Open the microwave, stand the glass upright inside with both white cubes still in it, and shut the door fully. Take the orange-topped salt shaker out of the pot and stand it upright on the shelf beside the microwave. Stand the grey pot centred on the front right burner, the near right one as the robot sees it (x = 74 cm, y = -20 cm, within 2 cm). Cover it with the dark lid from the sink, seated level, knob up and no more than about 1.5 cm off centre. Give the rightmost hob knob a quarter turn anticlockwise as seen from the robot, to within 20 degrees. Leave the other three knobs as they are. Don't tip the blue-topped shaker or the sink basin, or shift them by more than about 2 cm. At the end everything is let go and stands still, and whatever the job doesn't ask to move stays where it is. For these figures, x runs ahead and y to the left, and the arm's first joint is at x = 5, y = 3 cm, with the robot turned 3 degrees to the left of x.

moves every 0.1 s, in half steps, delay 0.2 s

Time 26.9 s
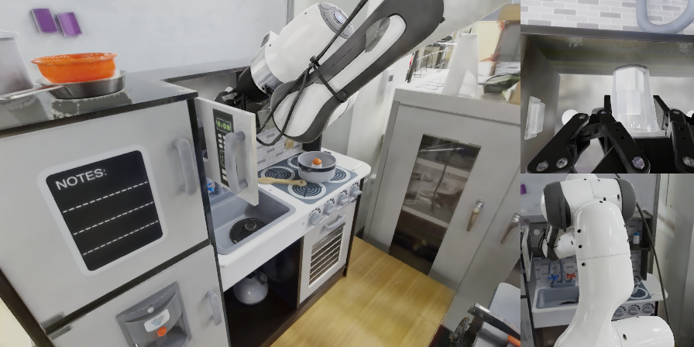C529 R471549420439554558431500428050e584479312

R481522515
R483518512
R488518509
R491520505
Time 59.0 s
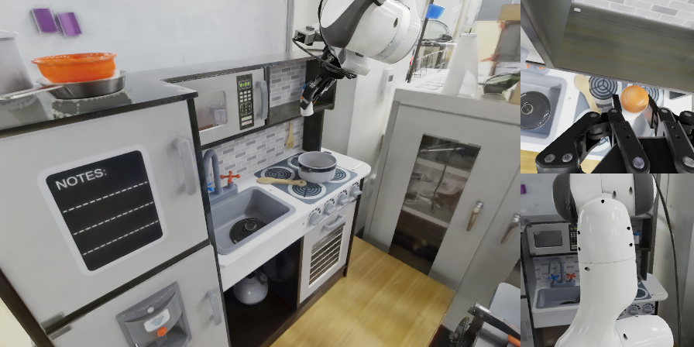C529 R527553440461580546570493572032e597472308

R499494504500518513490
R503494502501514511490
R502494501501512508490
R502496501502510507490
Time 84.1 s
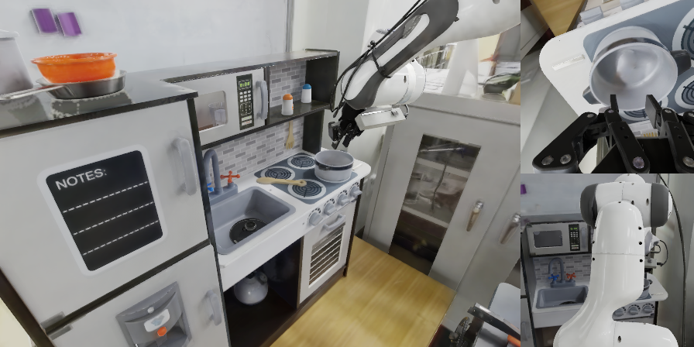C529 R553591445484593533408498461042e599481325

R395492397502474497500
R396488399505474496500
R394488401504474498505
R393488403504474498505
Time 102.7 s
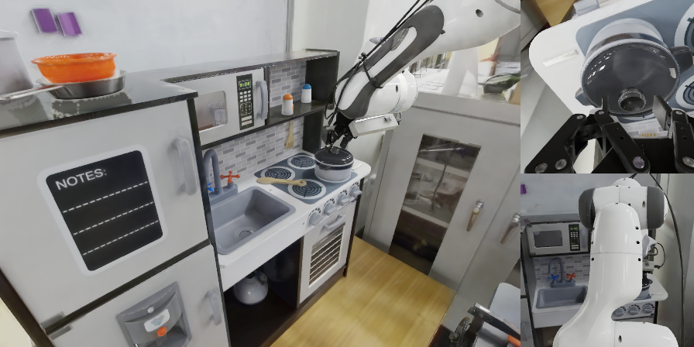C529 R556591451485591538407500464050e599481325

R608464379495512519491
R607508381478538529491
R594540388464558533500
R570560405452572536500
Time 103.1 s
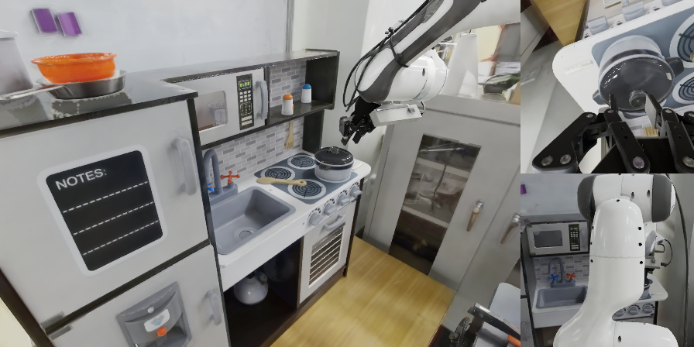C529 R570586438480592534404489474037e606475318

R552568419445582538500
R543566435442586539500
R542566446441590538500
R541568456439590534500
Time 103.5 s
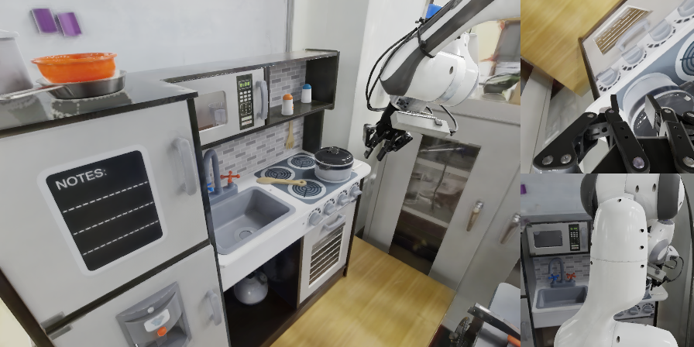C529 R578594427474595519405471511037e610473316

R540570465437590532500
R533566477436590531500
R528564486434592533500
R524564496434590533500
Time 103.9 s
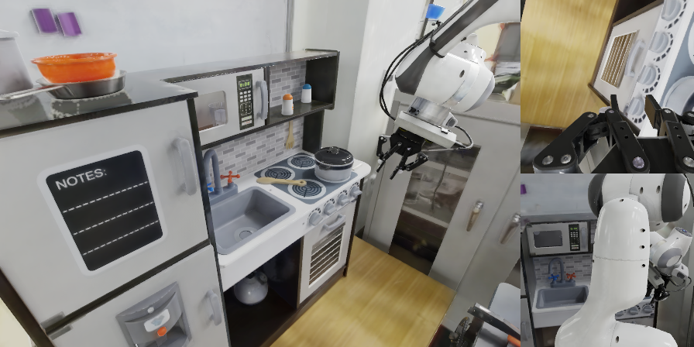C529 R585604418462592502426468559037e612475321

R522562501433590532500
R517562508432588533500
R513560513429588533500
R507558520429586533500
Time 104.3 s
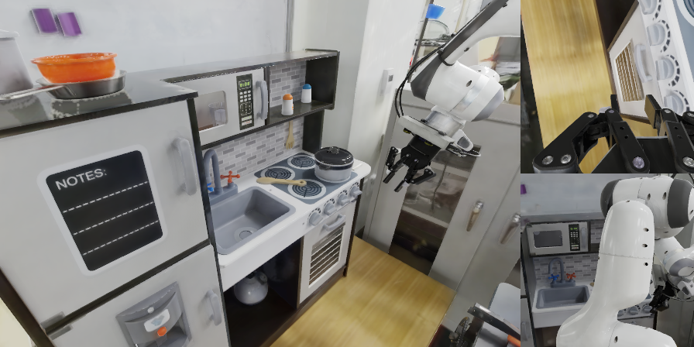C529 R588611415445583492463484592037e615480329

R504556524426586534500
R500554530425584535500
R496552535424582537500
R494550541424580540500
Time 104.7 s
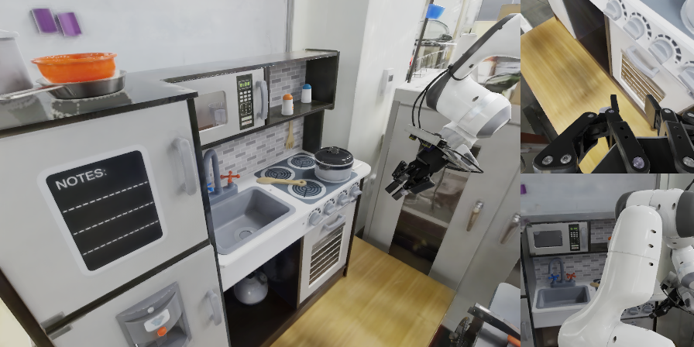C529 R589618416428568492504516599037e619488338

R491548544424580543500
R488546549423578547500
R485544549422576549500
R485540549423574554500
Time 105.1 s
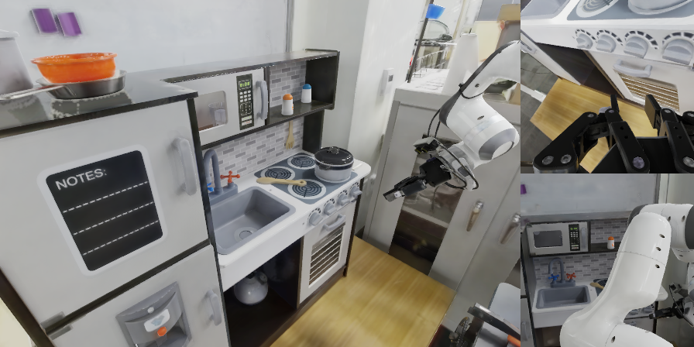C529 R588623420413550501531552579037e624497346

R485538549423572557500
R488534549425570561500
R489534547426568564500
R495528542429566569500
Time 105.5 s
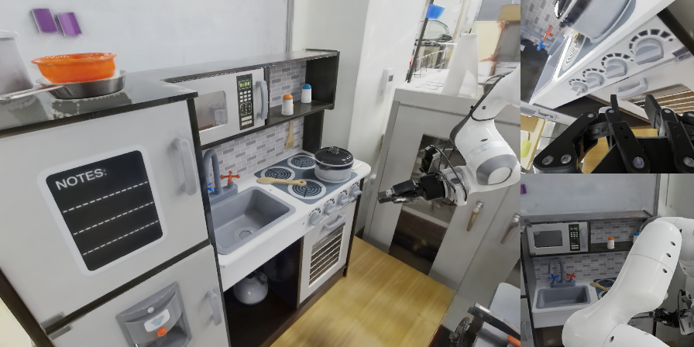C529 R585626427406528520534584542037e630507351

R499526534431566573500
R504522524435562574500
R509520515439558572500
R509518505455542551500
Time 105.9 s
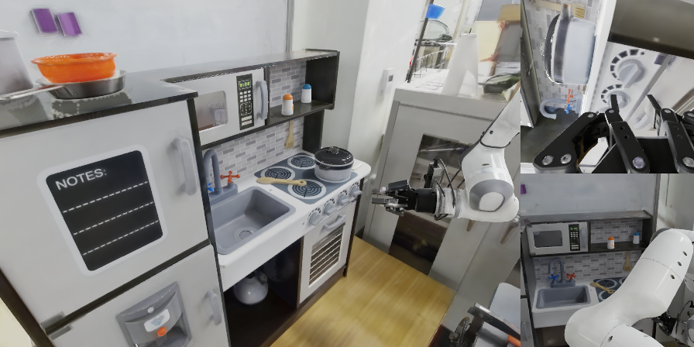C529 R583628433411505545509599506037e636515354

R508514499471524531500
R505510496481512515500
R502506497485506509500
R501506496488506506500
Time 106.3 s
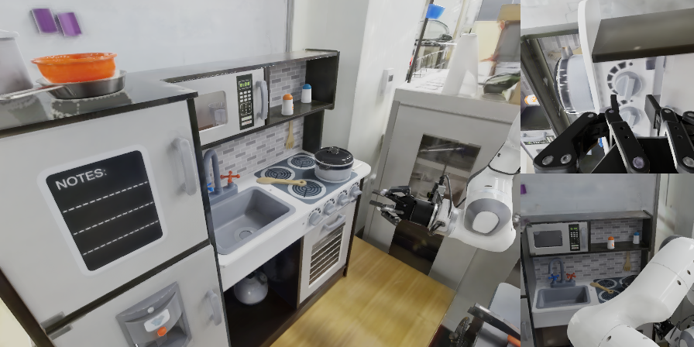C529 R585629435419495558488599492037e640520355

R499508494489504504500
R500510493490504503500
R500510493493502500500
R502510494
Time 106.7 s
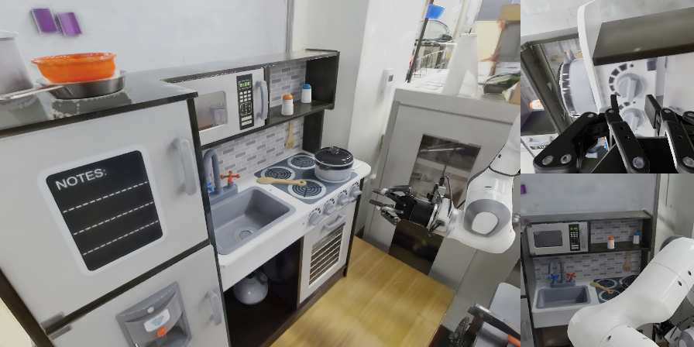C529 R584629435419494559485598489037e641520355

R501506498
hold
hold
hold
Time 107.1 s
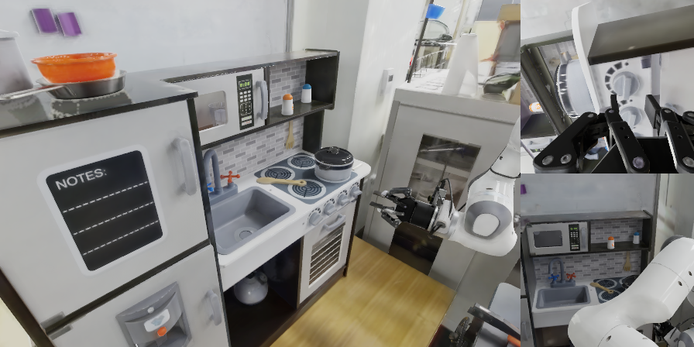C529 R585630434420495560485598487037e641520355

hold
hold
hold
hold
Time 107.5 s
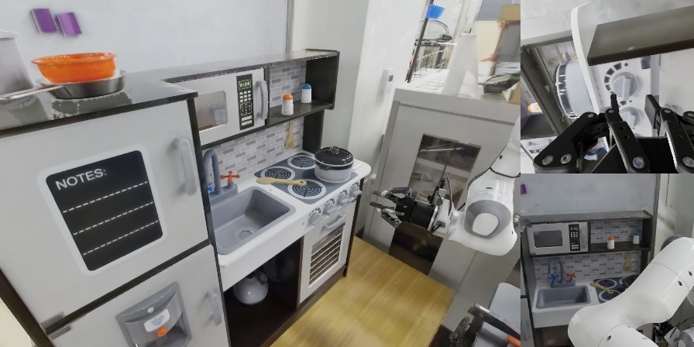C529 R585630434420496560486598487037e641520355

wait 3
R487502507
R474500518
R474500518
R470502522
R472502526
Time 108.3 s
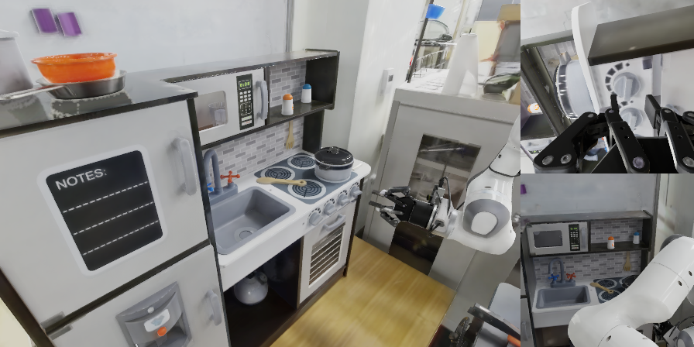C529 R582630435420496560485598487037e640520355

R475504529
R478504529
R480506525
R489506521
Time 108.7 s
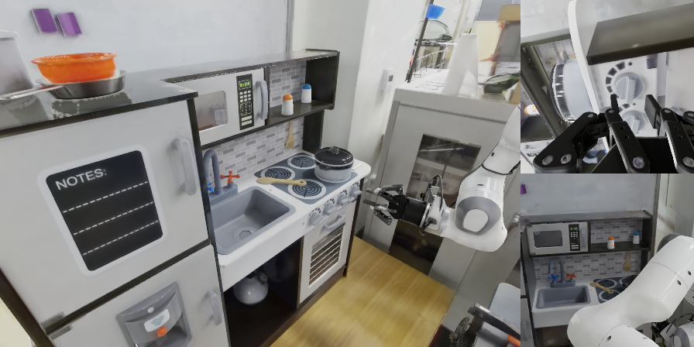C529 R578629437420496560486598487037e639519355

R489508521
R487508523
R484508523
R487510520
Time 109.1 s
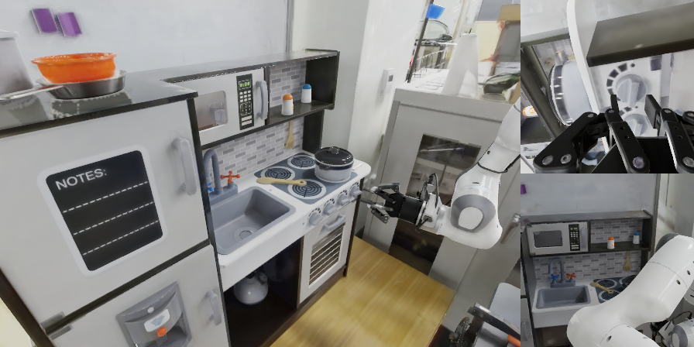C529 R577629438420496560486598487037e638519355

R489510517
R495512514
R497512513
R499512514
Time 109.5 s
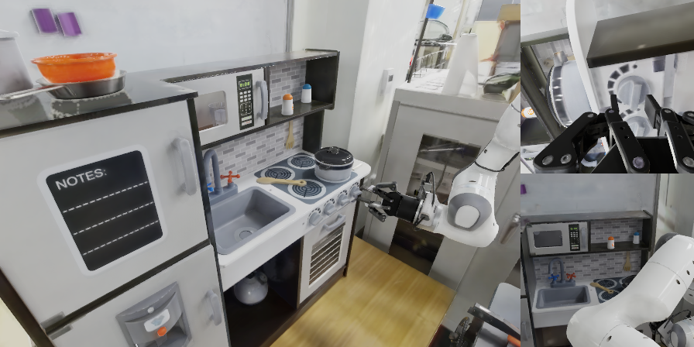C529 R576628439420497559486598487037e637520356

R499512514
R499512512
R497512508
R498510503
R499506502
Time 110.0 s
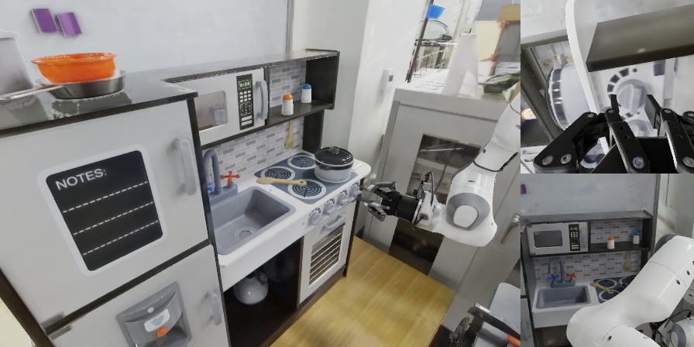C529 R576629441420496560486598487037e637521356

hold
R503496500
R503494500
R501496498500500500464
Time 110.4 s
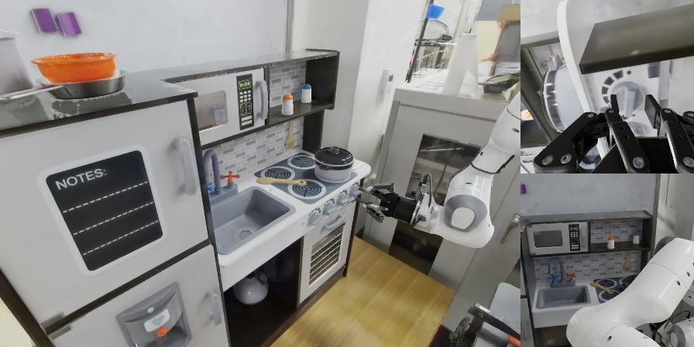C529 R575630441420496560486598487037e637522356

R502496497500500500464
R502496497500500500466
R502496497500500500475
R502496497500500500484
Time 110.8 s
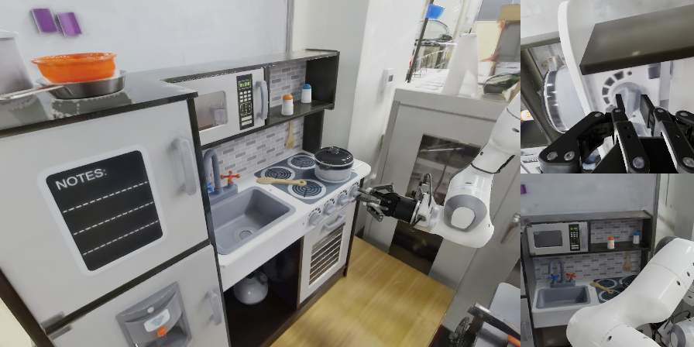C529 R575630441420496560486598487016e637522356

R501496496500500500487
R501496496500500500487
R501496496500500500487
R501496496
R501496496
R501496496
R501496496
R501496496515500484490
R501496496528500466490
R501496496542500452490
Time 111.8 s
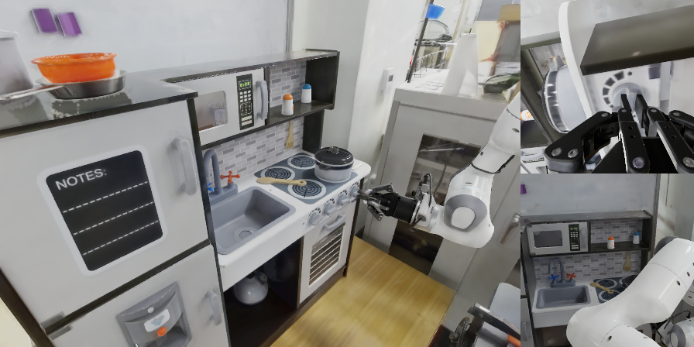C529 R575630441420496560486598488013e636521356

R501496496550502442490
R501498496552502439490
R501498496553502437490
R501498496553502437490
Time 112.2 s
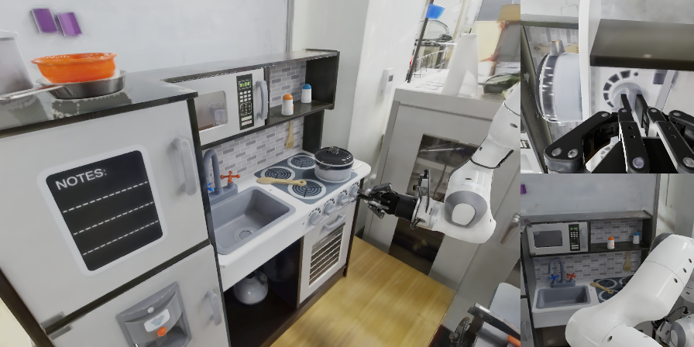C529 R575630441420502559510599510013e633518356

R501498496553500437490
R501498496552500436490
R501500496552500436490
R500500497552502436490
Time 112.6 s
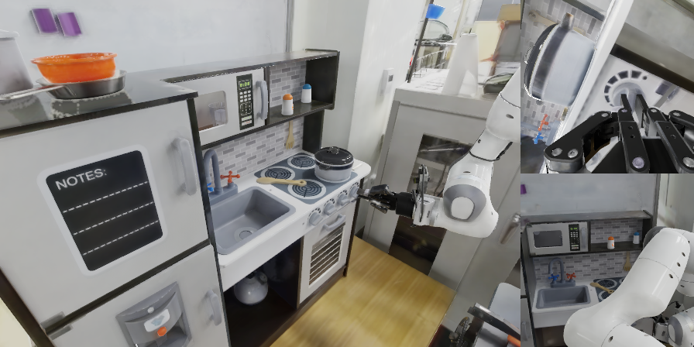C529 R575630441422510561538586535013e628513354

R500500497553502437490
R501500498553502437490
R502500497550500438490
R501500498550500438490
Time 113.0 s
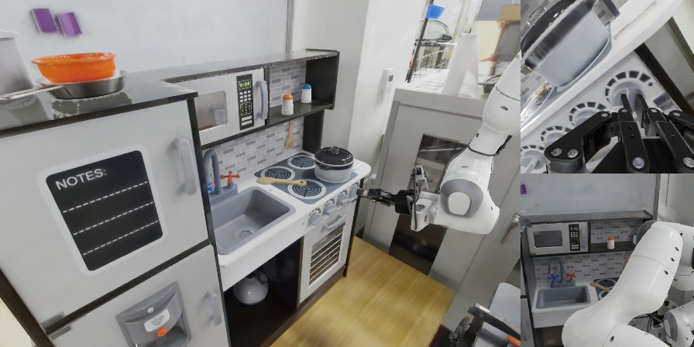C529 R575630441426516566560559554013e623509353

R502500497550500438490
R501502498535500454490
R501502498520500470490
R501502498509500485490
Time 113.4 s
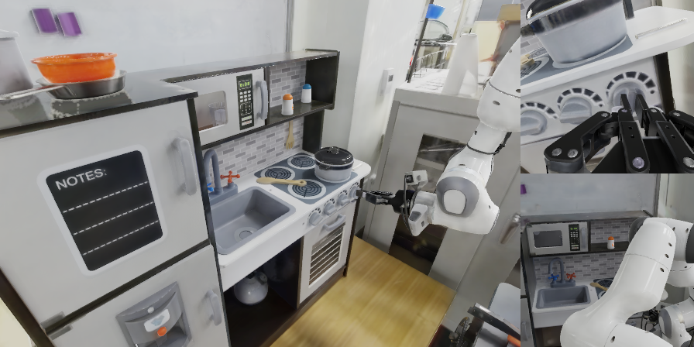C529 R575630441431519570572526564013e620506352

R501502498505500491490
R501502498503500492490
R501502498502500494490
hold
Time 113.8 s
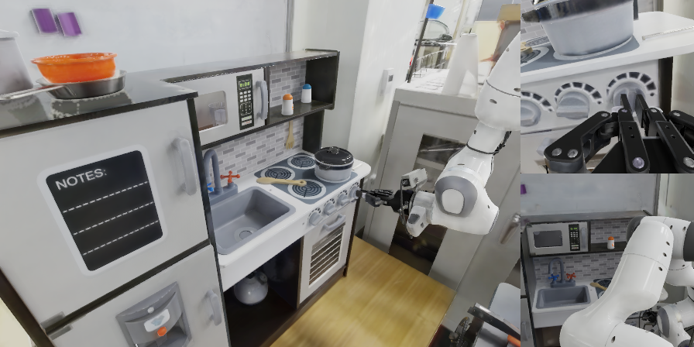C529 R575630441432520571573520565013e618505351

hold
hold
R501502498500502500534
R501502498500502500534
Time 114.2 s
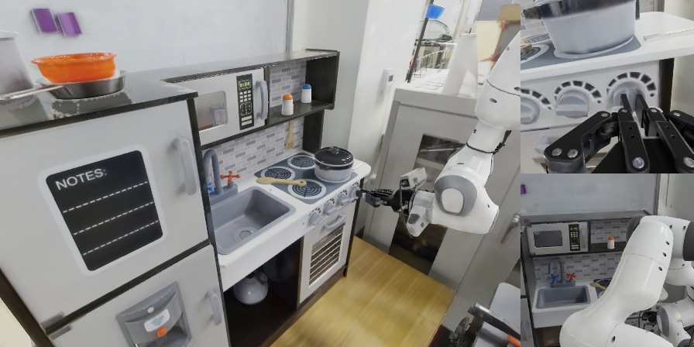C529 R575630441432521571574518565013e618505351

R501502498500502500534
R498500499499500502525
R497500500499498502516
R497500500499498502507
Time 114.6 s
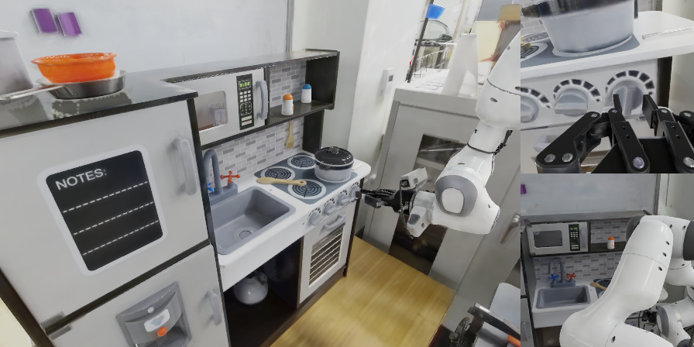C529 R576630441433521571574518564040e618505351

hold
hold
hold
hold
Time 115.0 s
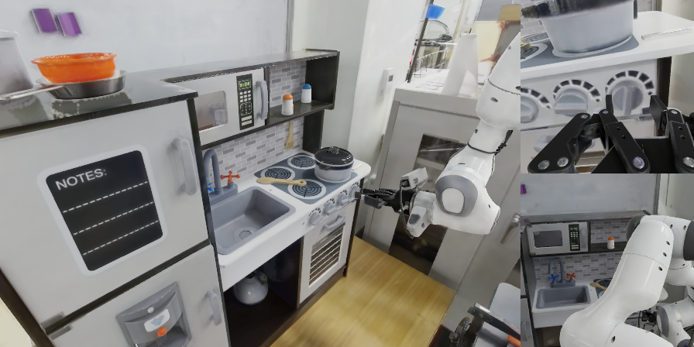C529 R576630441433521571574518564047e618505351

hold
hold
hold
R509496492
R519494482
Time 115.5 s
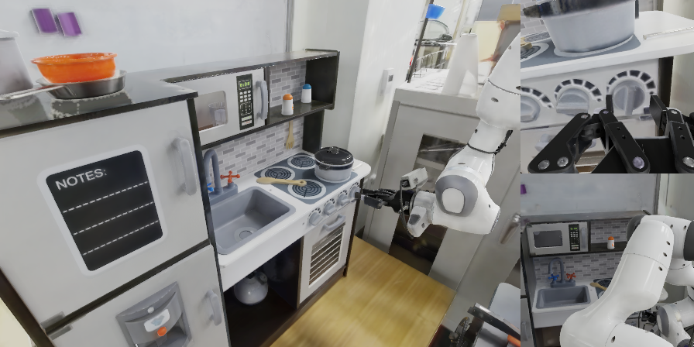C529 R576630440433521571574518565047e619505351

R537488465500500500511
R552482446502502501511
R554478440502502501513
R551472441
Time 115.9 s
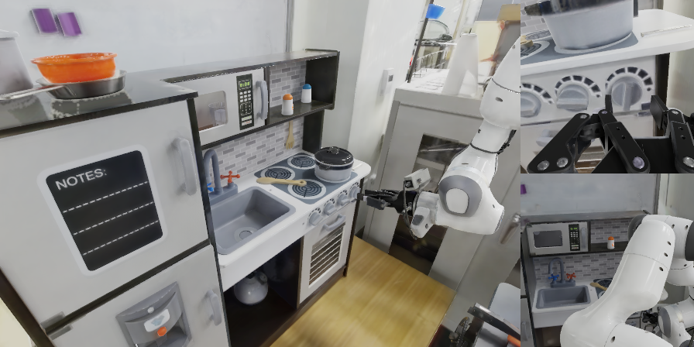C529 R580630437433523570574519565058e621503350

R537472452504500501505
R525474461506500502500
R512478474506500502500
R503482482507500500500
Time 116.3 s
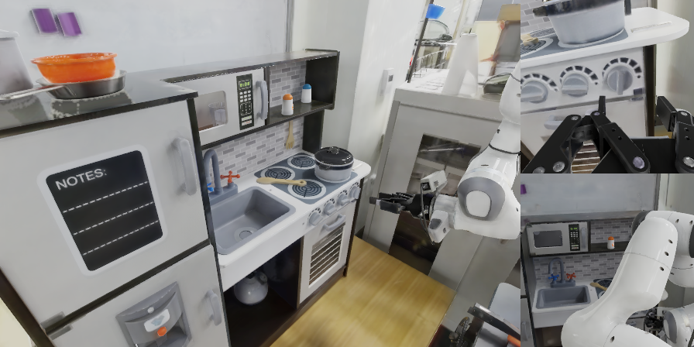C529 R586629432433523571574520564063e624500348

R501486488507498500500
R502486491507498500500
R502488491507500500500
R503488492507500500500
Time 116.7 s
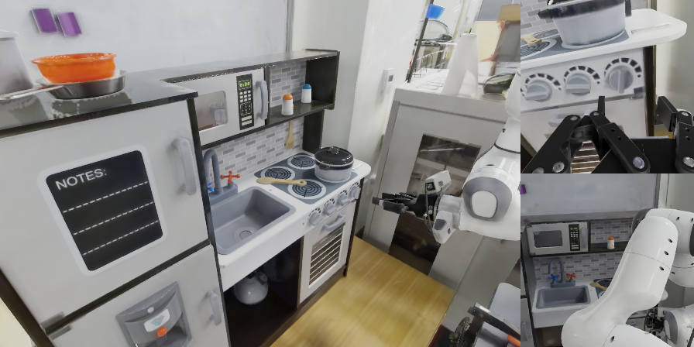C529 R586628430433523570574520564063e624499347

R502492494
R501494496
R498496499
hold
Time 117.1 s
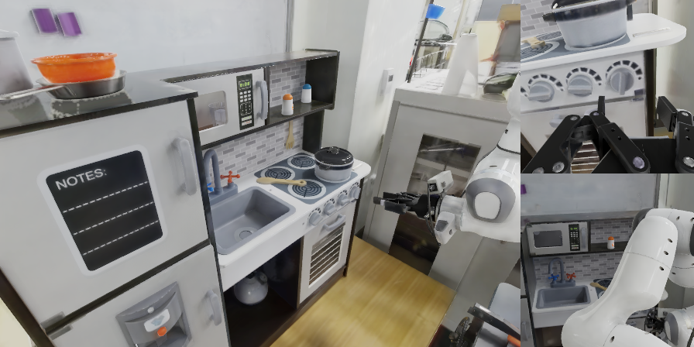C529 R587627429433521571574518565063e624499347

hold
hold
hold
R503502502
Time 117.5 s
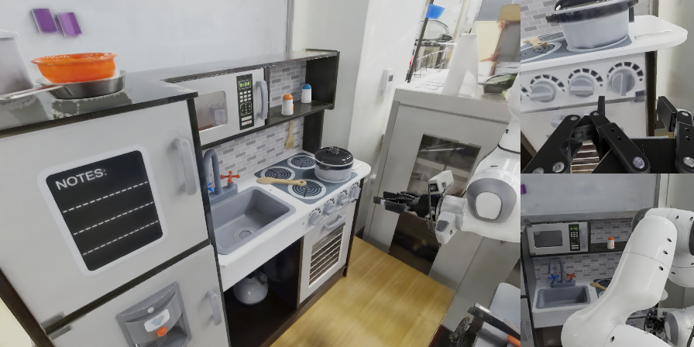C529 R586626429432521571573518565063e624499347

R503502502
R503502502
hold
hold
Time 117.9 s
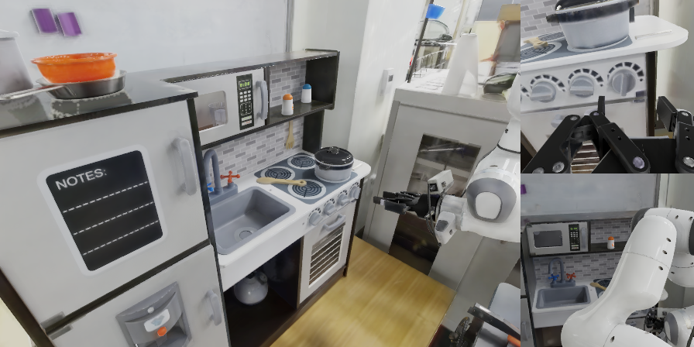C529 R586626429432521571574518565063e624498347

hold
hold
hold
hold
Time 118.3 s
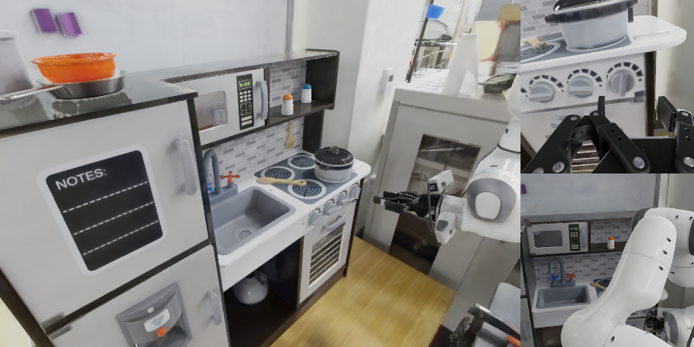C529 R587626429433521571574518565063e624498347

hold
hold
hold
hold
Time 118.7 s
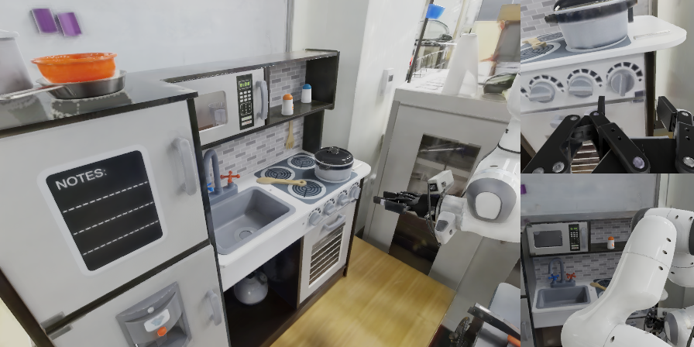C529 R587626429433521571574518565063e624498347

hold
hold
hold
hold
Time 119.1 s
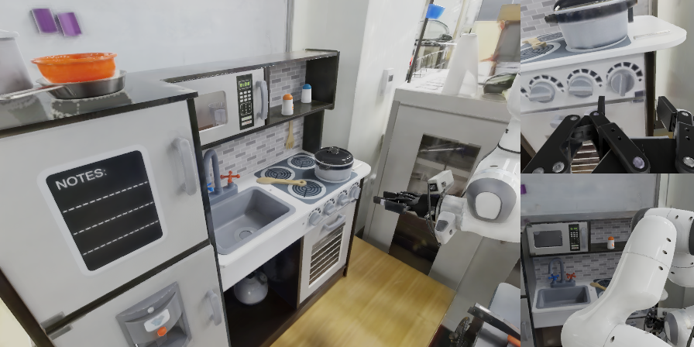C529 R587626429433521571574518565063e624498347

done
